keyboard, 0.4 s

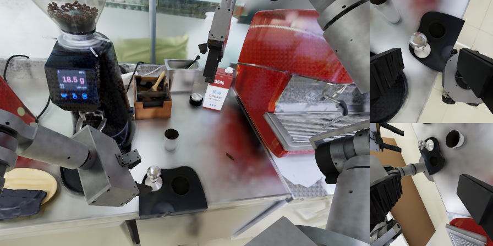R 113 270 478, -14 77 -62, 27 64 72, 72. L -59 416 209, 42 86 28, 55 0 -84, 71. Base. Head -30 48. Camera 574, 10 71 70, 99 -14 0

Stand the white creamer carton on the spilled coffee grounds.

R> d51 f65 w123 i27 q4 l14
